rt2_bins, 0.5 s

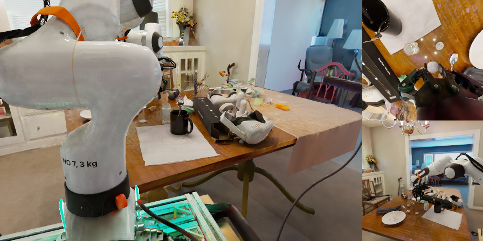R 704 -268 123, -1 1 -100, 56 83 0, 42. Camera -403 -35 416, 89 -30 -35, -32 -95 1

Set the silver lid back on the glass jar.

0 93 108 123 137 147 128 250
